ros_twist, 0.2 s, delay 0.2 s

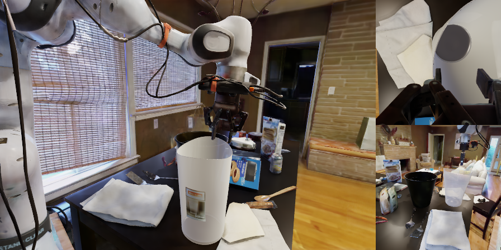R 480 -283 375, -7 6 -100, -30 95 7, 50. Camera -2 -594 538, 71 68 -21, 69 -72 1

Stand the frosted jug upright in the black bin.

twist: {linear: {x: 0.024, y: -0.019, z: -0.011}, angular: {x: -0.01, y: -0.03, z: 0.04}}
gripper: {position: 0.050}
